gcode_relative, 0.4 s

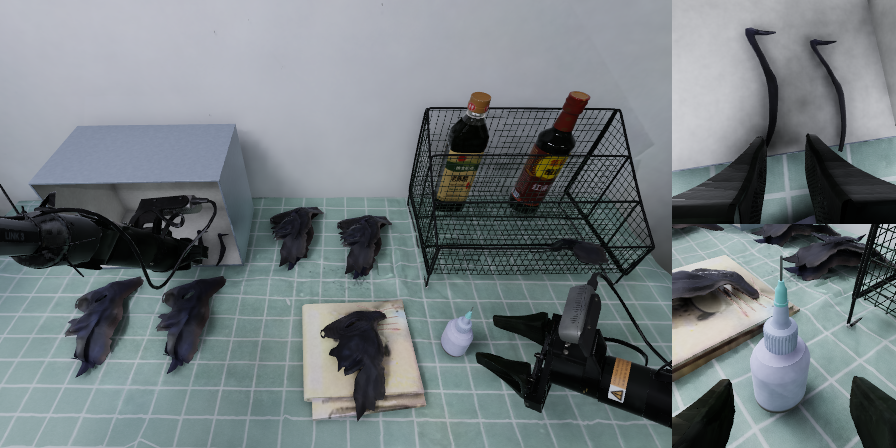R 263 -203 64, 56 72 -40, 80 -60 4, 63. L 444 296 35, 51 -20 -84, -9 -98 18, 21. Camera 26 38 561, 69 -2 -72, -2 -100 1

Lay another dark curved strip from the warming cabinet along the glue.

T1 G91 G1 X0.0 Y0.0 Z0.0 A-0.4 B0.0 C0.0 S23.2
T2 G91 G1 X8.7 Y0.0 Z-2.6 A0.1 B0.0 C0.1 S22.0
